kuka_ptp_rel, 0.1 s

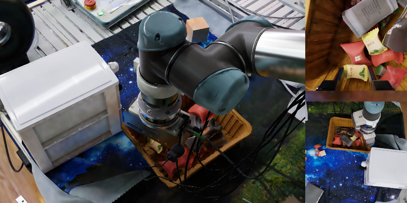R joints 5 -94 120 -116 -91 79, 409 143 41, 0 -1 -100, -96 -27 0, 44. Camera 123 411 724, 46 -40 -79, -65 -76 1

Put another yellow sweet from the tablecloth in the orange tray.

GRIP(55.3)
